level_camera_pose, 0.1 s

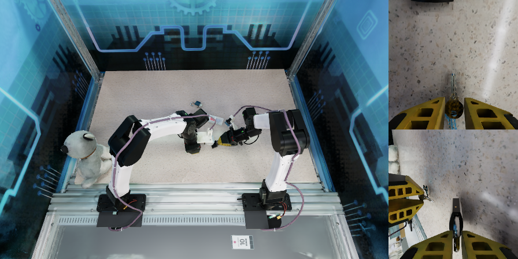R 119 915 461, -83 54 -10, 53 84 14, 4. L -5 918 433, 18 98 -4, 15 -7 -99, 16. Camera 946, -1 86 51, 100 1 0
R530729365417554490553584514004 L499730358518598496515493401016

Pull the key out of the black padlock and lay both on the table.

R528729363415551485550586508000 L502730361516599501516498401000
